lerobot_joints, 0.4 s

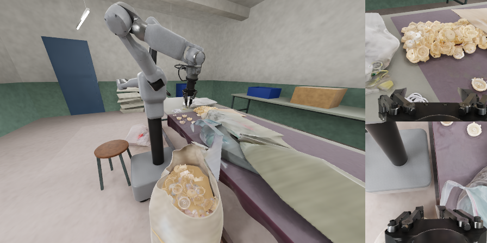R joints -26 -62 -17 127 54 17 -72, 156 -372 283, 1 26 -96, 100 -5 0, 21. L joints 136 -50 -109 -124 -56 33 49, 297 425 228, 72 -36 -59, -42 -91 4, 88. Camera -176 -1035 471, 38 85 -37, 91 -40 1
{"right_j1.pos": -25.7, "right_j2.pos": -62.5, "right_j3.pos": -17.2, "right_j4.pos": 127.2, "right_j5.pos": 54.0, "right_j6.pos": 16.6, "right_j7.pos": -72.1, "right_grip.pos": 24, "left_j1.pos": 136.3, "left_j2.pos": -49.7, "left_j3.pos": -109.3, "left_j4.pos": -123.7, "left_j5.pos": -56.1, "left_j6.pos": 32.5, "left_j7.pos": 49.0, "left_grip.pos": 100}

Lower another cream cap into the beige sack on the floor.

{"right_j1.pos": -32.5, "right_j2.pos": -63.0, "right_j3.pos": -12.0, "right_j4.pos": 126.2, "right_j5.pos": 57.5, "right_j6.pos": 14.6, "right_j7.pos": -67.3, "right_grip.pos": 24, "left_j1.pos": 136.3, "left_j2.pos": -49.7, "left_j3.pos": -109.3, "left_j4.pos": -123.7, "left_j5.pos": -56.1, "left_j6.pos": 32.5, "left_j7.pos": 49.0, "left_grip.pos": 100}
